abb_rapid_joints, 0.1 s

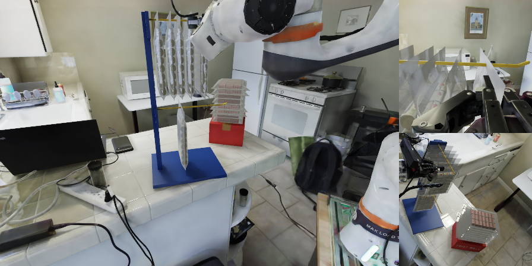R joints -4 -17 31 -114 -85 110 -81, 579 93 515, 71 -71 1, -71 -71 1, 5. Camera 264 652 466, 46 -78 -42, -86 -51 0
MoveAbsJ [-3.7,-16.6,31.2,-113.9,-85.2,110.0,-81.0], vmax, fine, tool0;
g_MoveTo 4.8;

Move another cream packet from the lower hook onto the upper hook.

MoveAbsJ [-3.9,-13.3,32.5,-110.6,-85.6,108.3,-80.6], vmax, fine, tool0;
g_MoveTo 0.1;
